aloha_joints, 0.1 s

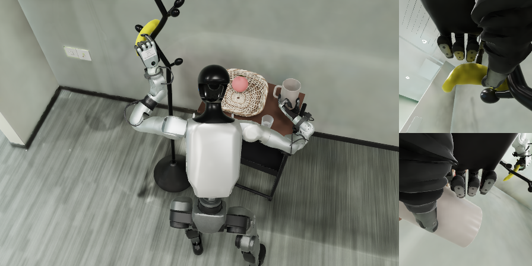R joints -4 -69 -13 36 -93 69 -76, 234 -375 841, 89 -39 21, -40 -92 -2, 64, tips -20 -67 135, -25 -152 133, -3 -86 83, 11 -91 81, 23 -97 75. L joints -72 59 -4 -26 91 58 -10, 318 241 1139, 97 20 12, -14 10 98, 29, tips 4 80 135, 4 124 137, 9 90 84, 21 92 80, 32 98 73. Camera -760 99 2098, 55 -4 -83, -7 -100 0
[-1.248, 1.027, -0.062, -0.446, 1.592, 1.009, -0.169, 0.31, 0.004, 0.080, 0.135, 0.004, 0.124, 0.137, 0.009, 0.090, 0.084, 0.021, 0.092, 0.080, 0.032, 0.098, 0.073, -0.073, -1.208, -0.235, 0.635, -1.625, 1.202, -1.324, 0.71, -0.020, -0.067, 0.135, -0.025, -0.152, 0.133, -0.003, -0.086, 0.083, 0.011, -0.091, 0.081, 0.023, -0.097, 0.075]

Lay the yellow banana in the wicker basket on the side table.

[-1.248, 1.027, -0.062, -0.446, 1.592, 1.009, -0.169, 0.00, 0.004, 0.080, 0.135, 0.004, 0.124, 0.137, 0.009, 0.090, 0.084, 0.021, 0.092, 0.080, 0.032, 0.098, 0.073, -0.092, -1.201, -0.226, 0.650, -1.624, 1.203, -1.339, 0.24, -0.020, -0.067, 0.135, -0.025, -0.152, 0.133, -0.003, -0.086, 0.083, 0.010, -0.091, 0.081, 0.023, -0.097, 0.075]
